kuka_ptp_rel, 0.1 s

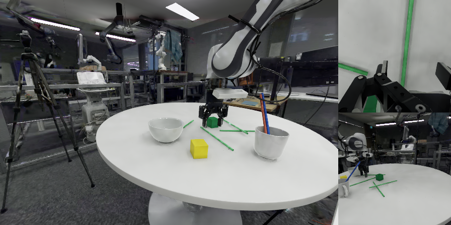R joints 10 22 -1 -127 4 148 22, 541 83 51, -3 1 -100, 28 96 0, 74. Camera 169 570 271, 81 -53 -26, -55 -84 1

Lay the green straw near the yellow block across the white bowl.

PTP_REL {A1 0.00, A2 -0.02, A3 -0.02, A4 0.12, A5 -0.08, A6 -0.15, A7 -0.06}
GRIP(74.2)
